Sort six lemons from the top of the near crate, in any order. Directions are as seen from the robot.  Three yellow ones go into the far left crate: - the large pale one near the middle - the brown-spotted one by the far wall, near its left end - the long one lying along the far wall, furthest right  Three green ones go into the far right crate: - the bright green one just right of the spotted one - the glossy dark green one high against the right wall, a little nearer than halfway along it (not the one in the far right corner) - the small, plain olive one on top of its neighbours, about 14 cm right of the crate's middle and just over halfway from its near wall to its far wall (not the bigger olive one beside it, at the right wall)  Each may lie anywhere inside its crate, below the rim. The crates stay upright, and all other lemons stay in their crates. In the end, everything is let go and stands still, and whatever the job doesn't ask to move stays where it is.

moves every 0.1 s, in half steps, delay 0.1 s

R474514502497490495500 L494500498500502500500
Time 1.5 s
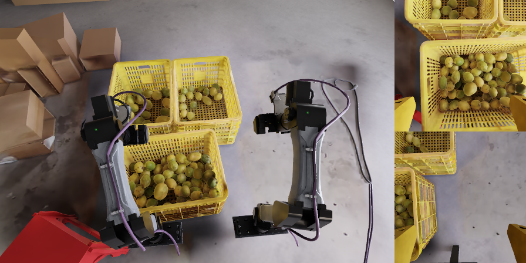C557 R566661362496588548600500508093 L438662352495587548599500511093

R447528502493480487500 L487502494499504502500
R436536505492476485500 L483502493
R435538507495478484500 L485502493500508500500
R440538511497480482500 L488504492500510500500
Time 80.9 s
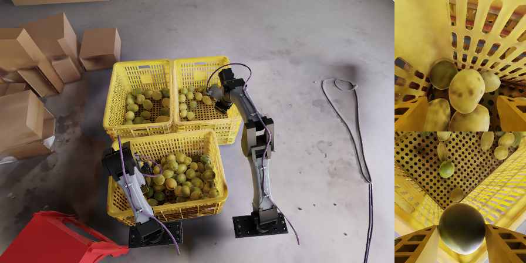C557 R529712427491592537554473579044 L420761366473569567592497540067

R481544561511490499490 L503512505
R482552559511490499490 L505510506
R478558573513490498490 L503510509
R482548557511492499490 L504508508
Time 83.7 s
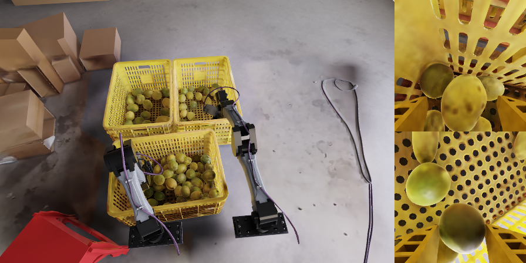C557 R527766445485592537538471588044 L420766370474570567592497539067

R499532489
R499518489
R500512492
R500512492
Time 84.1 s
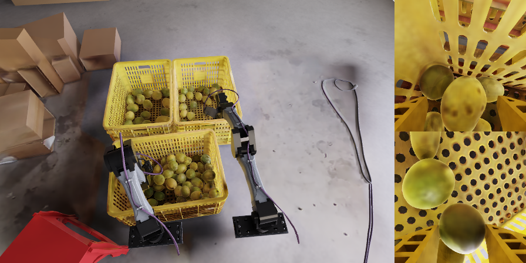C557 R527769444485592536538472588044 L420766370474569567592497539067

R500512492
R500512492
R500512492
R500510494
R499508496
R499504497
hold
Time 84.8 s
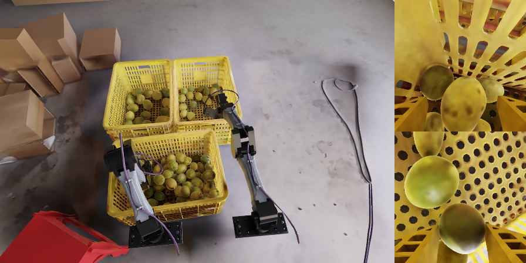C557 R527771443485593534537473589044 L420766370474569567592497539067

hold
R499496502
hold
hold
R499498502502500501515 L500500500500502500460
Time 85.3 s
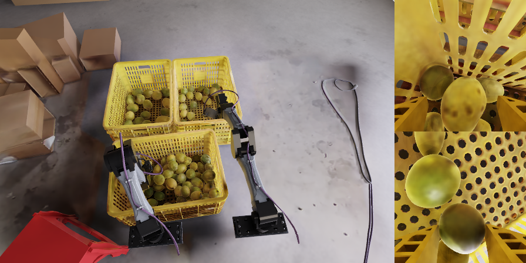C557 R527771443485593534537474589044 L420766370474569567592497539067

R499498502502500501515 L500500500500502500460
R499498502502500501513 L500500500500502500473
L498502499498500499480
R498494506 L498500499500500500480
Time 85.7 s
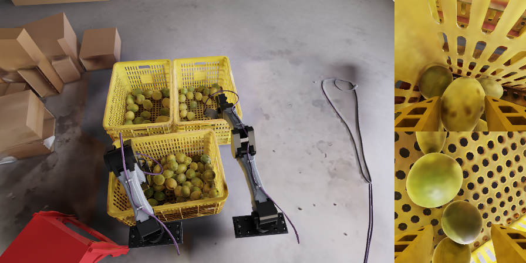C557 R527772442485593533537474589058 L420766371475569568592496538040

R498488508 L498500499499500502481
R497484510
R498484508
R496464513 L499498497
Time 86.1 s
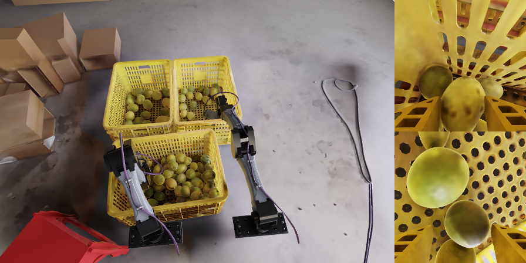C557 R527774442485593533537475589058 L420766371475569568592496538040

R494452513507500498500 L499494497
R493440515507498498500 L500478494504498501490
R491430514508498496500 L500460487506498502490
R490418512508498494500 L505428478501500504490
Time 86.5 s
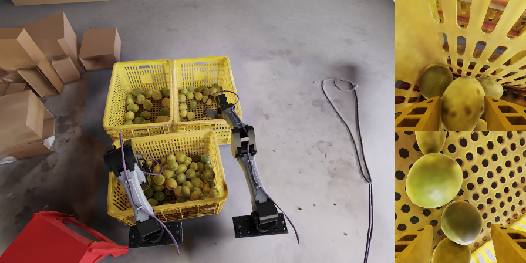C557 R527771443485593535537473589058 L420766370475569568592496538040

R489412507507498492500 L510398476498502506490
R493404502507498490500 L517372478494504506490
R497404497504498489500 L523370474486506506490
R497408491502498488500 L536386463474508502490
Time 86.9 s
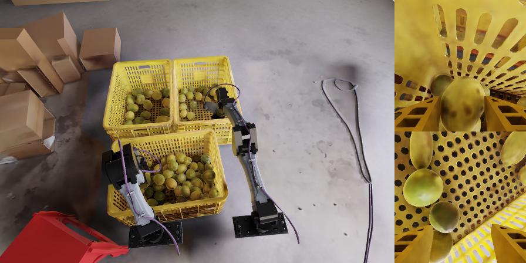C557 R526758447484590540537467587058 L421748370473565571593497537040

R495408488502498488500 L544404453463508499490
R497402482502498488500 L544414459456508495490
R498386480505498489500 L539406468456508495490
R502380473504500489500 L539400481454508494490
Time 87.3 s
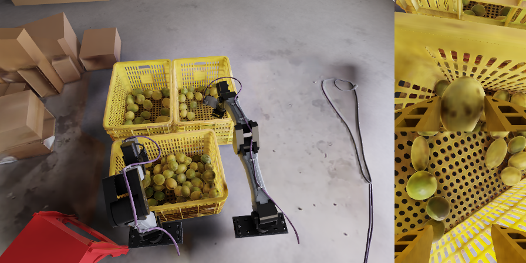C557 R527745447486589543536464586058 L427726370477569568595500532039

R508386467501500490500 L541402483452508492490
R512398455497502491500 L541412504452508492490
R517416438491502489500 L540422521453508490490
R522432429486502490500 L534460533455506490490
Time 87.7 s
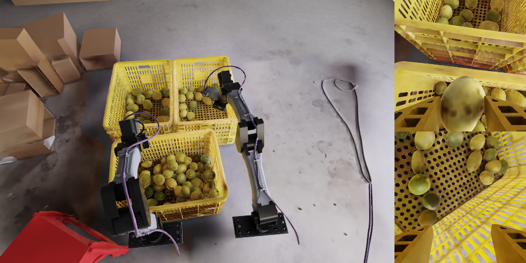C557 R528725445487587548535459584058 L432705378483578560597501525039

R524440430486502490500 L528494532455502488490
R523448432486504490500 L525508527459502490490
R523454425484504491535 L522508536468502490490
R526460422484504491535 L523500547473502492490
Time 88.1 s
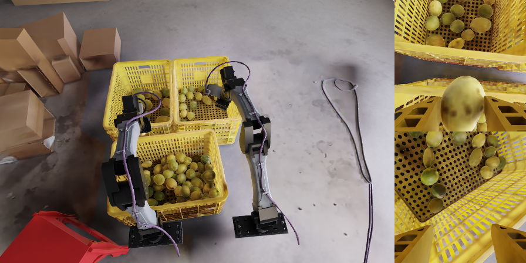C557 R530713436488588545535461585066 L435702390489587548598501521039

R527464420484504491518 L523500549478502491490
R521474438488504492500 L521502527481502492490
R521478446488504492500 L519506514483500493490
R522486450488506492500 L519506508485500493490
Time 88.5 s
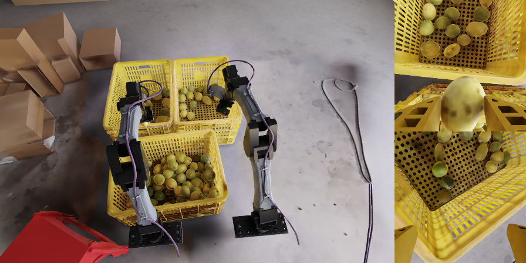C557 R532706427489590542535464587092 L436702401491590542598501519039

R522492448486506491500 L518502516488502492490
R522492450488506492500 L519504514490502493490
R521490458490506493500 L519504508490502493490
R520492462490506493500 L520504502490502493490
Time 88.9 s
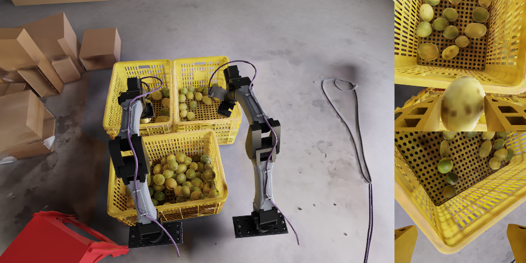C557 R533704422489591540534466587092 L436702406492591540598500519039

R521494467492506493500 L520502502490502493490
R521498467490506493500 L520502502490502493490
R521498467490506493500 L520502502490502493490
R520494469492506493500 L519504500490502493490
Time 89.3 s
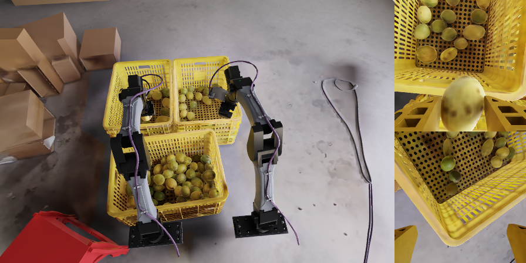C557 R533702420489591539534466588092 L437703409493592539598500518039

R521498471492506493500 L519504491492500493490
R520500477492506493500 L517502486492500493490
R519502481492506493500 L517500484491500495490
R516504482492506493500 L517500484491500495490
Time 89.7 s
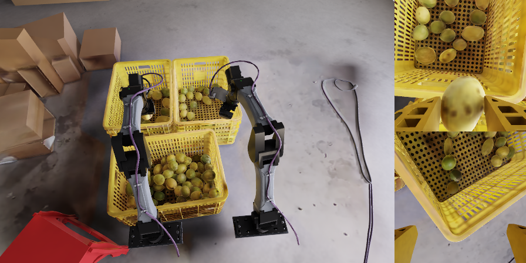C557 R534701418489591539535466588092 L437703411494592539598499518039

R516506482492506493500 L517500486493500496490
R515504484492506493500 L515500486493500496490
R513504485494506494500 L512502489493500496490
R509502490495504496500 L507500492
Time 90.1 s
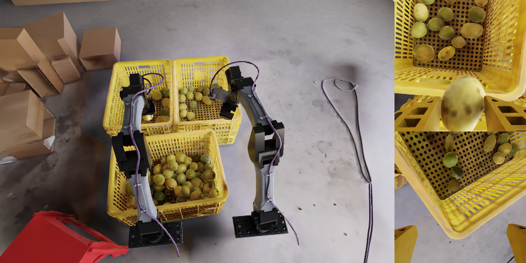C557 R535702417491592537535468588092 L439703409495593537598499517039

R506498495 L504500495
R503498499 L501502496
R501496503
R499494504
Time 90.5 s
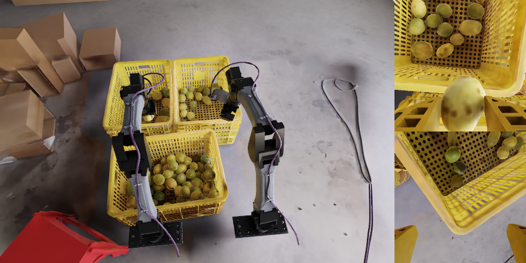C557 R536702415493594535535470588092 L439703409496593535598498518039

R499494504
R498494506
R499494504
R499494504
R499494504
R497494503
R497496503
hold
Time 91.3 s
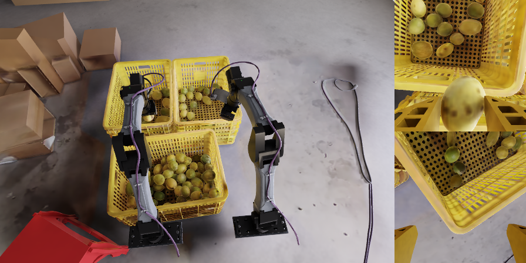C557 R536702416493593535536469588092 L439703408496594535598498518039

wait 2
L500514527504502501490
L498528554503504503490
L495540576505506506490
L498552573505506506490
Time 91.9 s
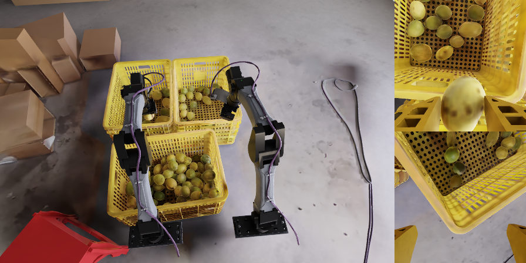C557 R536702416493593535536469588092 L439706413496593536598498518039

L499560556500506506490
L499560552500506508490
L497564549500506508490
L498570539498506508490
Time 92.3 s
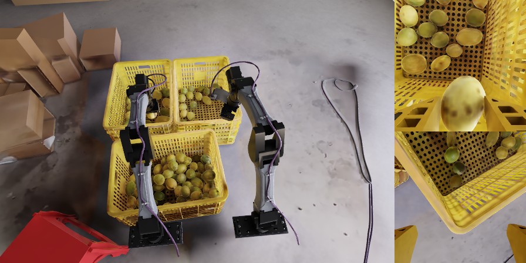C557 R536702416493593535536469588092 L439718423497594535599498516039

L497576530496506507490
L496578528496504505490
L496576526498502506490
L499576525498502506490
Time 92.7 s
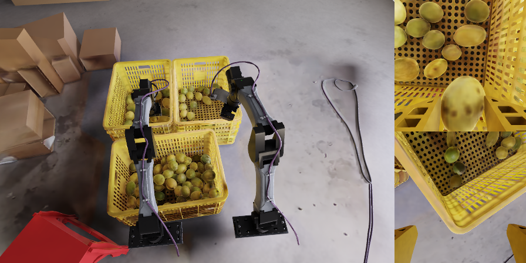C557 R536702416493593535536469588092 L440732426497595530599498515039

L501576523501500504490
L501578523501500504490
L502580520499498504490
L499554518
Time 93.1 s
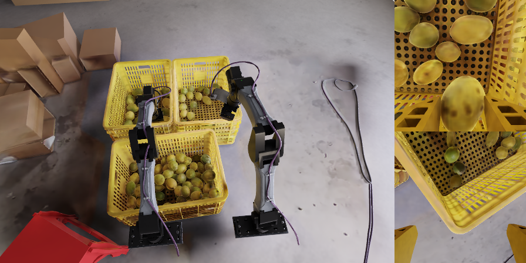C557 R536702416493593535536469588092 L441746428498597526599498514039

L500554513501496503490
L503556509501494503490
L505566512501494503490
L509590505499492502490
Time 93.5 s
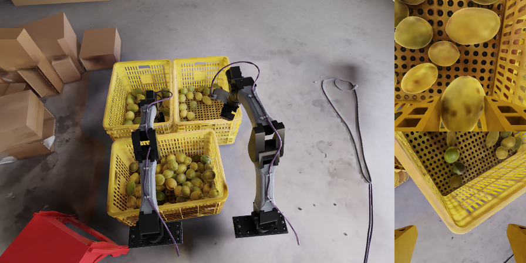C557 R536702416493593535536469588092 L441755429498597524599498515039

L513600500497492501490
L508566502499494502490
L505554504499494502490
L503548503501494503490
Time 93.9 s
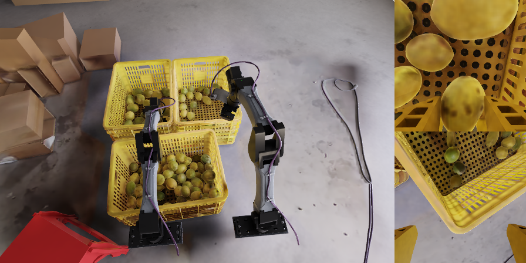C557 R536702416493593535536469588092 L444769428499598521598497518039

L500528508503494503515
L498514506503496503515
L497508503501498503512
L497508501
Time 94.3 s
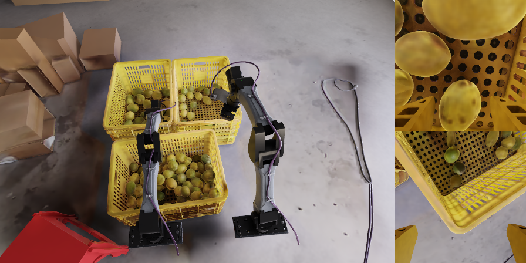C557 R536702416493593535536469588092 L444772428499598522598497519052

L498510499
L498510499
L498508499
L497508497
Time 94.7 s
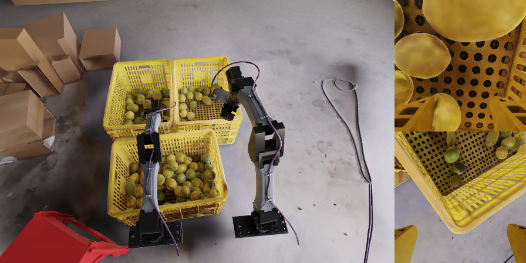C557 R536702416493593535536469588092 L444773429499597523598497519053

L492478500501502504500
L487450502503506505500
L480406504505510506500
L473360506506516506500
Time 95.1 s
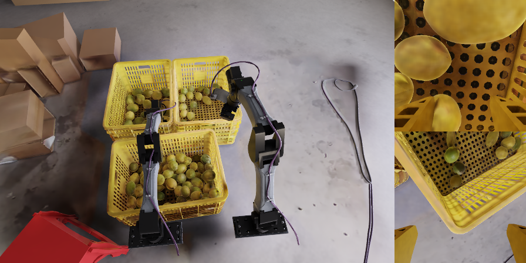C557 R536702416493593535536469588092 L444773429498597523598497519053

L471316506512518508500
L478330510513514506500
L475320505515512507500
L478324491513510504500
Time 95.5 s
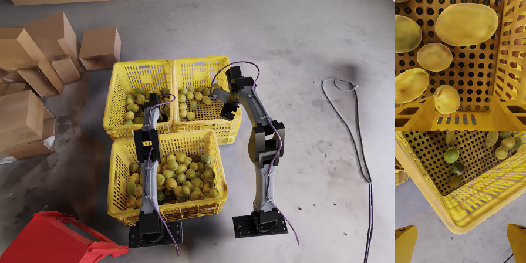C557 R536702416493593536536469588092 L444757431498596527599499512053

L482322469507508504500
L483356467503504503500
L488350459506500502500
L495350442504496499500
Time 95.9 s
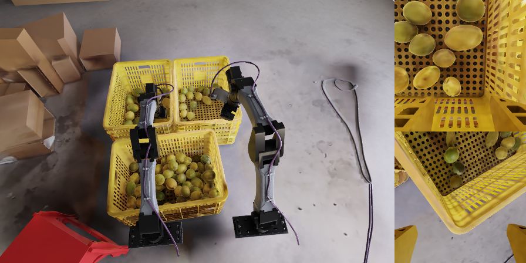C557 R536702416493593536536469588092 L444738430498595531600499510053

L501342421503492497500
L499362443507494498500
L504356439512490495500
L508362425510486495540
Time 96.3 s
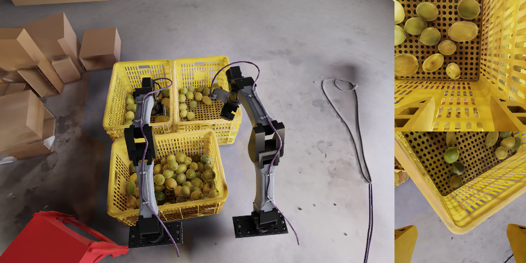C557 R536702416493593536536469588092 L444721422497595532599499512053

L515360404509484492540
L513380431511488493521
L511410457510492495500
L508450475505496497500
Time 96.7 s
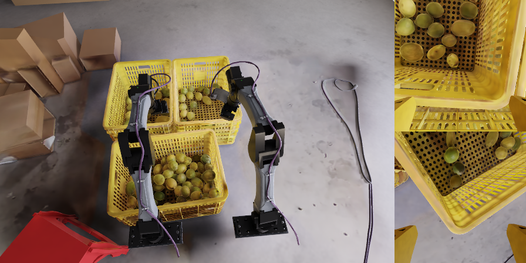C557 R536702416493593536536469588092 L445706413497593536598496518092

L505478476
L505480476
L503480476
L503478478
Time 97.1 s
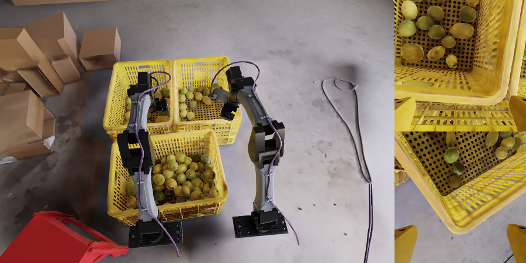C557 R536702416493593536536469588092 L446705412497593536598495520092

L502472486
L502472494
L501482498
hold
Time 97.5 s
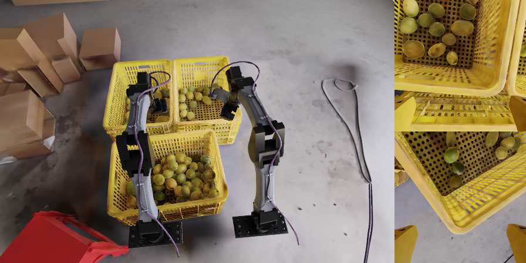C557 R536702416493593536536469588092 L446701410497593536598495520092

L500506500
L500508500
L499506502
L499504502
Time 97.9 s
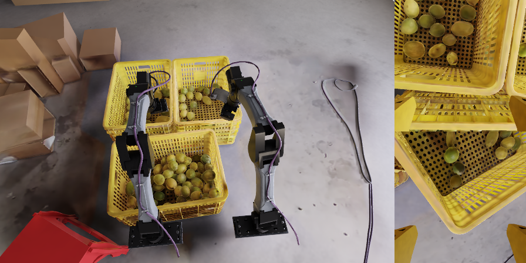C557 R536702416493593536536469588092 L446701409497593537598495520092

L499504502
L499504502
L499504502
L499504502
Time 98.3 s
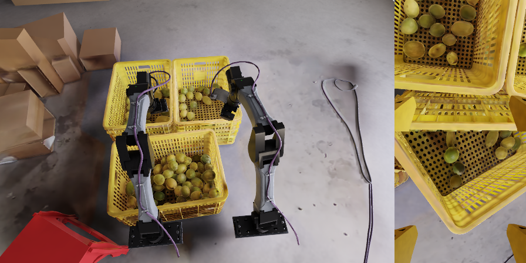C557 R536702416493593536536469588092 L446701409497593537598495520092

L499504502
L499504502
L499504502
L499504502
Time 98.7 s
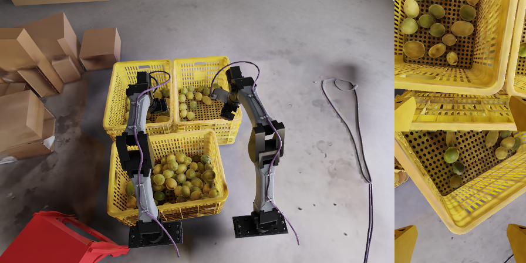C557 R536702416493593536536469588092 L446701409497593537598495520092

L499504502
hold
hold
hold
